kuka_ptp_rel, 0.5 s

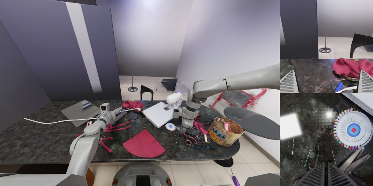R joints 40 -58 -135 -113 57 -56 27, 289 -288 30, 0 1 -100, 93 -36 0, 2. L joints 90 0 -3 -131 0 38 -3, 457 243 137, 95 -1 -30, -1 -100 1, 119. Base. Camera -116 25 614, 86 0 -50, 0 -100 0

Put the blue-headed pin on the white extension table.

R: PTP_REL {A1 2.28, A2 0.39, A3 0.00, A4 0.31, A5 -0.09, A6 -0.54, A7 2.45}
R: GRIP(0.0)
